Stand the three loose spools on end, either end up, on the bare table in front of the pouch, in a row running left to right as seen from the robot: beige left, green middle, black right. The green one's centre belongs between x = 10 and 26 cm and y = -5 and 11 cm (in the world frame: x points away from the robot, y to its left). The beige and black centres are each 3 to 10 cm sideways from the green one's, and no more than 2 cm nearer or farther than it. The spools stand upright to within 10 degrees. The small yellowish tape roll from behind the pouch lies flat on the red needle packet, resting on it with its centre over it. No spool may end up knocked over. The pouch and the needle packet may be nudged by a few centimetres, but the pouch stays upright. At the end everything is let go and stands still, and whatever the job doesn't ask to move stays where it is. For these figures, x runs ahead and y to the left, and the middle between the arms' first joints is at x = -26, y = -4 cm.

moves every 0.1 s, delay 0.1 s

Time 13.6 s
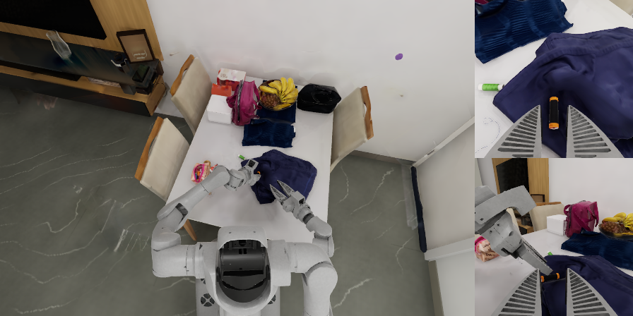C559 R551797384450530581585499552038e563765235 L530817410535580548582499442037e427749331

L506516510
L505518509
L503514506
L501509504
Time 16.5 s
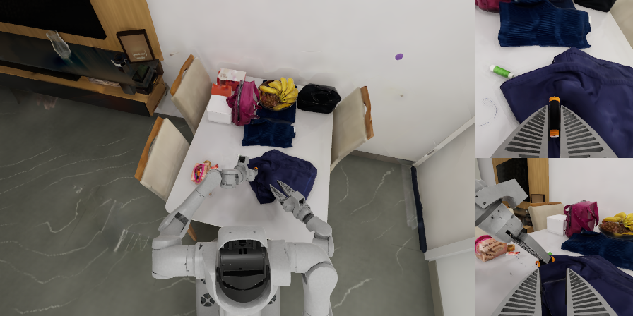C559 R551797384450530581585499552038e563765235 L526811411541576550591467476015e425758319

L472492469481472476500e433474484
L453489480479467475500e435475474
L450489479477465474500e450489456
L460495476478468476500
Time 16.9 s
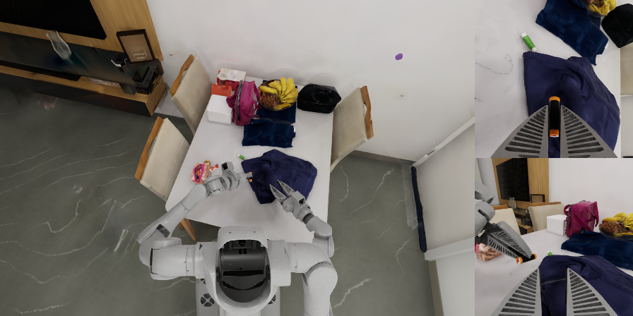C559 R551797384450530581585499552038e563765235 L517806400550572549574435520015e408757307

L472499475478471477500
L479505475478471478500e494509458
L482506478478470478500e500510462
L485507483479469479500
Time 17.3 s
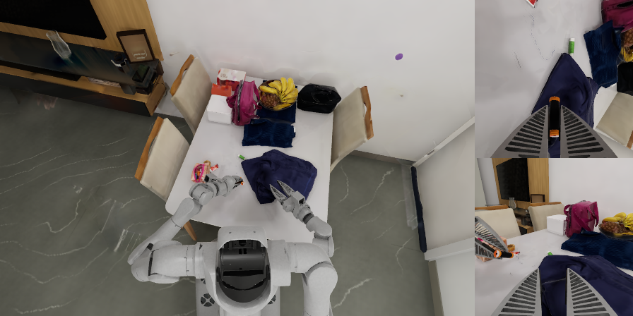C559 R551797384450530581585499552038e563765235 L505805391552569551530430564015e404760289

L490510485479468479500
L495514488480467479500
L496517491481466480500e533520479
L499520493482465479500e535518481
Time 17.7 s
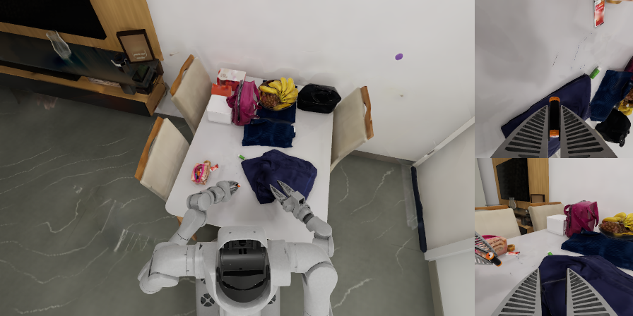C559 R551797384450530581585499552038e563765235 L501810386548568556476449583015e414768275

L497521495482465480500
L500524493483468480500
L501524494485471481500
L501523494488476484500
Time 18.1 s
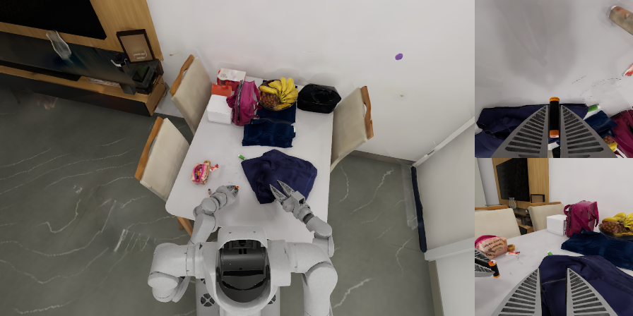C559 R551797384450530581585499552038e563765235 L501818384539569561429480568015e432775267

L502520495491481488500
L501516496494487492500
L501512497496492494500
L500506499498496497500
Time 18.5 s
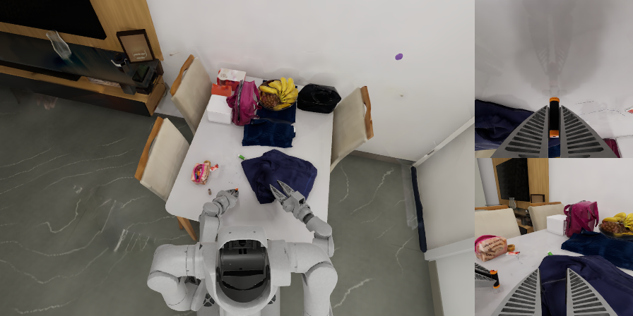C559 R551797384450530581585499552038e563765235 L501825383535569563414498550015e448776258

Le509499496
Le506499497
hold
L497501500
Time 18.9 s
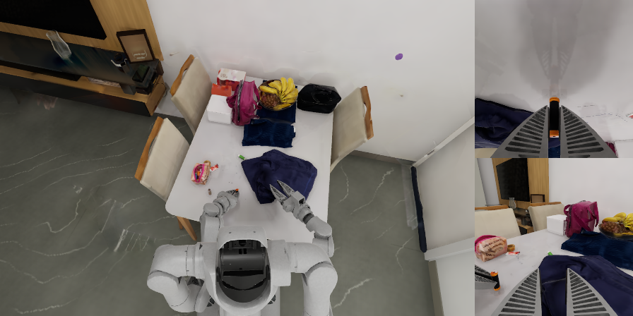C559 R551797384450530581585499552038e563765235 L502826383535569563412501548015e451775256

L497501501
L498500501
hold
hold
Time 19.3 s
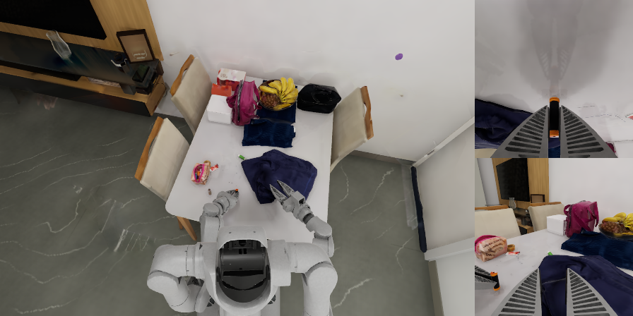C559 R551797384450530581585499552038e563765235 L501826383535569563412501548015e451775256

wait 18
L500502500
L500504500
L501505499
L502505498
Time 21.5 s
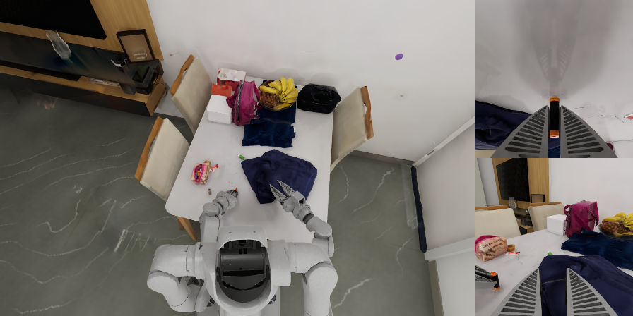C559 R551797384450530581585499552038e563765235 L501827383534569563412500548015e451775256

L503505498
L503505499
L503505499
L503505498
